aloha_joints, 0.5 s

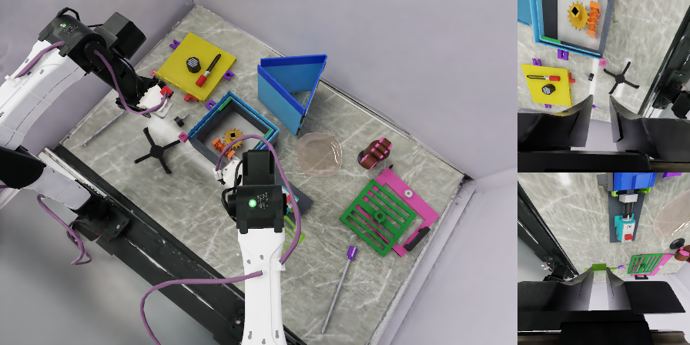R joints 37 101 104 -87 -3 -44, 261 -129 218, 5 10 -99, 99 -15 4, 25. L joints 0 98 101 -88 25 81, 315 267 222, 7 -43 -90, -99 -13 -1, 34. Camera 201 -149 883, 20 15 -97, 58 -81 0
[0.001, 1.702, 1.756, -1.535, 0.435, 1.409, 0.40, 0.647, 1.765, 1.814, -1.519, -0.047, -0.765, 0.30]

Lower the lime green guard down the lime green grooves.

[0.001, 1.702, 1.756, -1.535, 0.435, 1.409, 0.40, 0.460, 1.722, 1.810, -1.326, -0.469, -0.913, 0.12]
